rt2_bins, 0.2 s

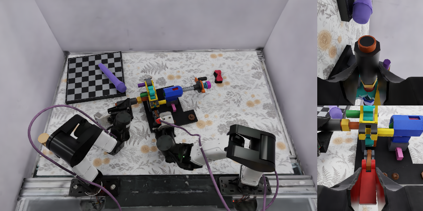R 242 33 125, 96 25 -14, 25 -97 2, 22. L 355 183 96, 95 19 -25, 24 6 97, 30. Camera -181 24 963, 51 2 -86, 0 -100 -2

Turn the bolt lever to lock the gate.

0 136 132 136 128 126 129 226 128 128 128 128 128 128 210
